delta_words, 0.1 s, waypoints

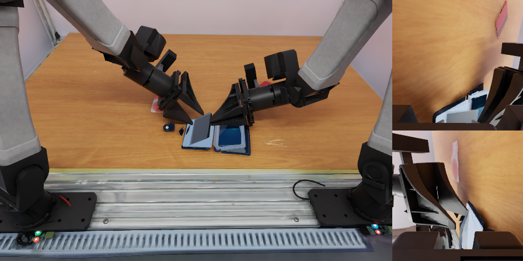R 54 379 404, -95 32 0, 32 95 -4, 9. L 4 395 436, 78 63 1, 63 -78 2, 40. Camera 425, 2 71 70, 100 -2 0

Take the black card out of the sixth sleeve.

R left 7 up 2 away 1 tipaway 1 tipright 1 close 6 L right 5 near 3 tipnear 1 cw 1 tipright 1 close 1
